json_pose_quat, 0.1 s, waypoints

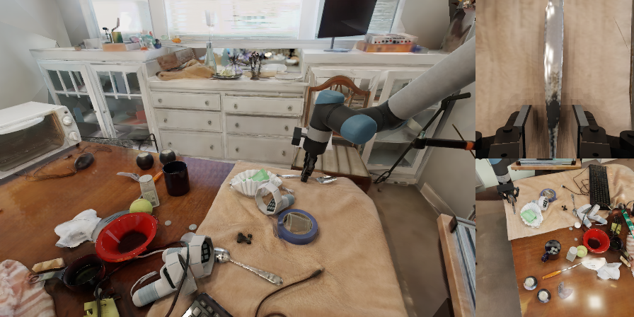R 530 -199 25, 12 4 -99, 28 -96 0, 28. Camera 370 510 511, 46 -72 -52, -85 -53 -1
{"arm": {"position": [0.530, -0.199, 0.025], "rotation": [0.010, -0.988, -0.141, -0.062], "gripper": 0.028}}

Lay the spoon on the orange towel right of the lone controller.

{"arm": {"position": [0.529, -0.199, 0.052], "rotation": [0.008, -0.988, -0.144, -0.061], "gripper": 0.027}}
